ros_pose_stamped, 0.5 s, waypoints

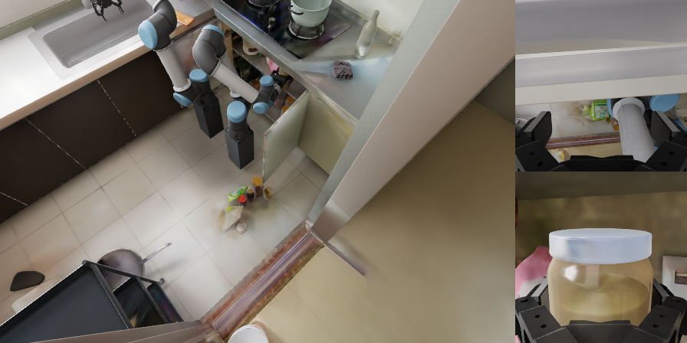R 432 -162 180, 92 39 3, 39 -92 0, 77. L -247 527 496, 5 -46 -89, 100 -4 8, 85. Camera -623 -1073 1486, 30 33 -89, 75 -66 0
right_pose: {position: {x: 0.4320, y: -0.1620, z: 0.1799}, orientation: {x: -0.682, y: -0.137, z: -0.705, w: 0.141}}
right_gripper: {position: 0.0770}
left_pose: {position: {x: -0.2467, y: 0.5270, z: 0.4959}, orientation: {x: 0.706, y: 0.668, z: -0.142, w: 0.188}}
left_gripper: {position: 0.0850}

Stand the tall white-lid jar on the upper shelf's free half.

right_pose: {position: {x: 0.4853, y: -0.2576, z: 0.1696}, orientation: {x: -0.696, y: -0.004, z: -0.718, w: 0.009}}
right_gripper: {position: 0.0368}
left_pose: {position: {x: -0.2466, y: 0.5269, z: 0.4962}, orientation: {x: 0.706, y: 0.668, z: -0.142, w: 0.188}}
